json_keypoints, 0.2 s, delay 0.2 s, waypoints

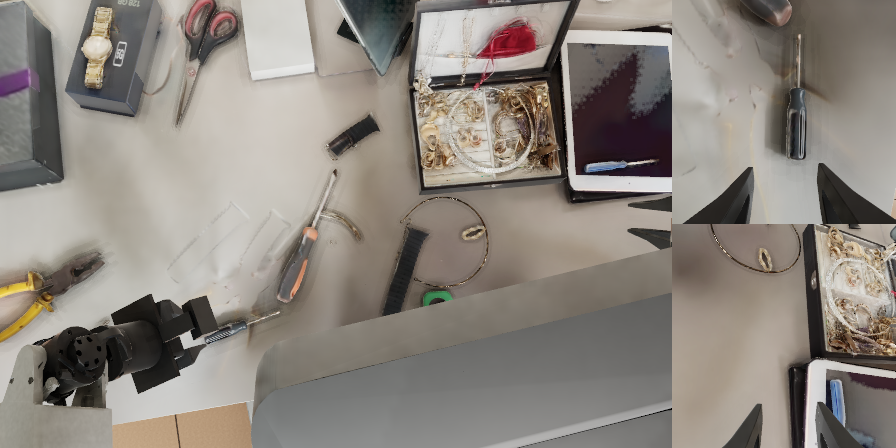R 253 -357 108, 40 61 -68, 91 -18 38, 31. L 247 233 61, 8 -48 -87, -99 -15 -1, 39. Camera 161 60 992, 19 -5 -98, -23 -97 0
{"right": {"points": [205.3, -430.4, 189.5, 230.4, -352.3, 98.3, 276.6, -361.3, 117.5]}, "left": {"points": [237.4, 290.6, 166.2, 217.5, 228.8, 61.1, 275.8, 237.6, 61.4]}}

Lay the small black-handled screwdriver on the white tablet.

{"right": {"points": [206.1, -430.6, 189.0, 231.8, -352.4, 97.9, 279.0, -362.1, 117.9]}, "left": {"points": [228.9, 280.5, 166.1, 208.4, 218.4, 61.1, 267.7, 227.3, 61.4]}}
